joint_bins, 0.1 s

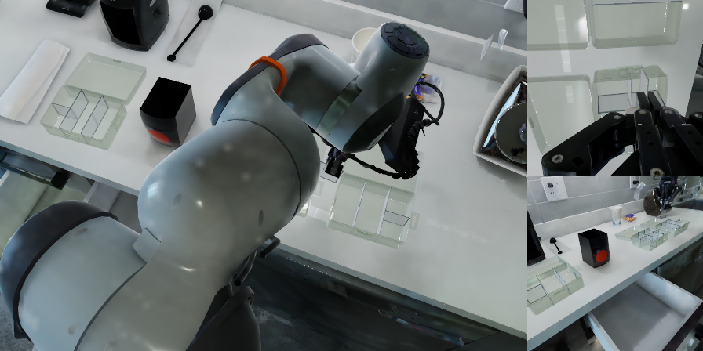R joints -30 -2 -1 -125 8 118 -110, 439 -239 154, -1 15 -99, -96 28 5, 1. Camera -1 -151 962, 45 4 -89, 9 -100 0

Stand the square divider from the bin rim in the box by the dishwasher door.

126 128 127 128 131 129 121 1
